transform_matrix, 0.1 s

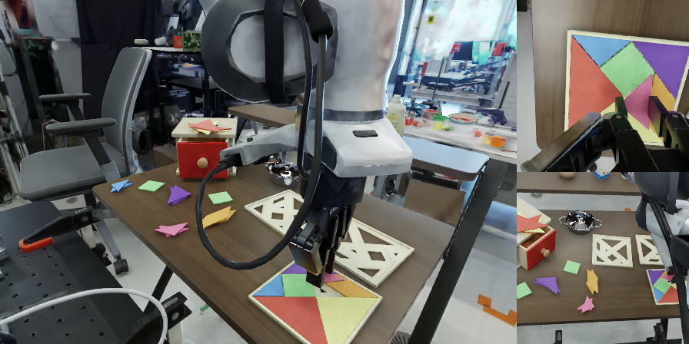R 526 -197 45, 1 -2 -100, 99 16 1, 28. Camera 249 -348 318, 65 64 -41, 71 -70 4
matrix: -0.158 0.987 0.013 0.526 0.987 0.159 -0.021 -0.197 -0.023 0.010 -1.000 0.045; gripper: 0.028

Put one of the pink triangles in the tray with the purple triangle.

matrix: -0.042 0.999 -0.003 0.535 0.999 0.042 -0.005 -0.202 -0.005 -0.003 -1.000 0.034; gripper: 0.000
